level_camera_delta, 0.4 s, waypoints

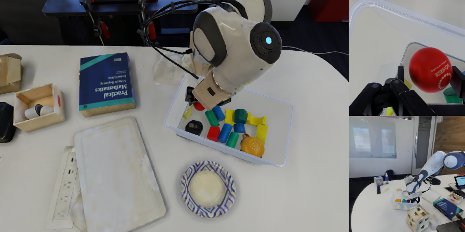R 73 558 330, -24 95 22, 97 25 -3, 59. Camera 598, -2 89 45, 100 2 0

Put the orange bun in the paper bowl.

R517439484498497497501
